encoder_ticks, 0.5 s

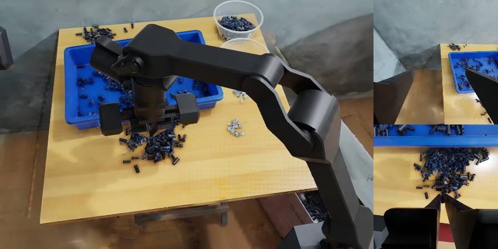R joints 50 124 109 -71 0 47, 280 27 90, 5 6 -100, 6 -100 -6, 4. L joints 0 69 74 -43 0 0, 351 309 296, 79 -1 -62, -1 -100 0, 85. Camera -118 15 696, 56 -9 -83, -15 -99 1
2616,3457,3291,1243,2046,2579,4,2047,2831,2892,1554,2054,2051,85

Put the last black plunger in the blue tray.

2443,3545,3407,1321,2052,2227,0,2047,2831,2892,1554,2054,2051,85
